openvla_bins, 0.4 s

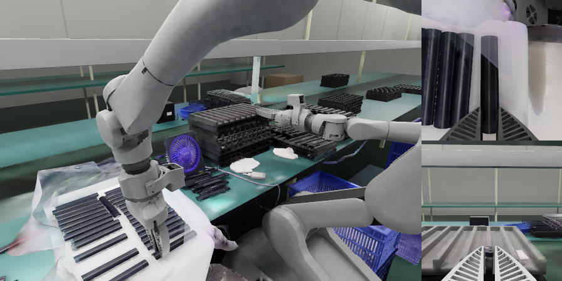R 218 -130 1141, -64 -24 73, 77 -23 60, 11. L -121 265 628, 11 89 45, 68 26 -68, 19. Camera 490, 0 -93 -36

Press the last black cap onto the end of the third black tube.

130 118 116 123 124 130 12 137 88 129 130 125 124 27
